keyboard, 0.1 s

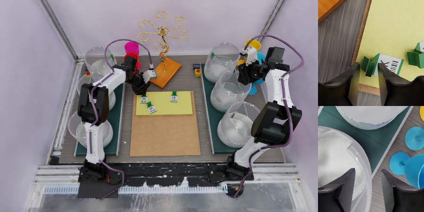R 398 772 595, -29 71 64, 86 -10 50, 41. L -105 904 608, 57 80 16, 29 -1 -96, 27. Camera 955, -2 87 49, 100 2 0

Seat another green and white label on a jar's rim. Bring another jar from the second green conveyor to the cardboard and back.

R> x41 L> x27
